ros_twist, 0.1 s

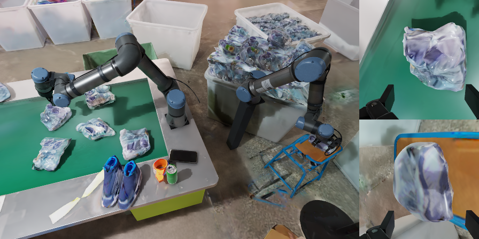R -473 -587 -56, 15 -58 -80, -19 78 -60, 87. L 284 1062 210, 41 29 -86, -71 -50 -50, 87. Camera -853 612 1112, 59 -23 -77, -36 -93 0

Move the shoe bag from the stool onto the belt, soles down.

right_twist: {linear: {x: 0.000, y: -0.019, z: -0.070}, angular: {x: -0.21, y: -0.07, z: -0.04}}
right_gripper: {position: 0.088}
left_twist: {linear: {x: 0.000, y: 0.000, z: 0.000}, angular: {x: 0.00, y: 0.00, z: 0.00}}
left_gripper: {position: 0.088}
